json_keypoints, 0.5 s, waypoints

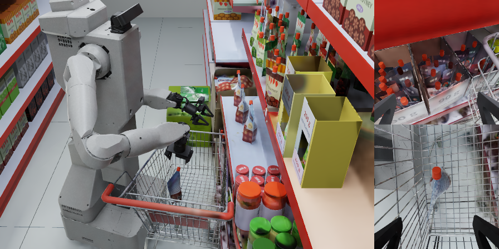R 404 -112 -75, -15 19 -97, 99 5 -15, 77. L 443 254 -60, 93 0 -38, -1 -100 -1, 89. Camera 948 -1444 1116, -29 77 -56, 94 35 0
{"right": {"points": [422.8, -134.7, 41.1, 356.1, -114.9, -68.1, 452.4, -109.6, -82.5]}, "left": {"points": [332.2, 254.4, -15.0, 443.1, 199.8, -60.6, 443.6, 308.6, -59.8]}}

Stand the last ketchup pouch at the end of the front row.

{"right": {"points": [406.0, -134.1, -47.8, 338.7, -119.0, -157.5, 435.3, -111.8, -172.0]}, "left": {"points": [333.2, 253.5, -13.0, 444.1, 198.5, -58.6, 444.6, 308.0, -57.8]}}
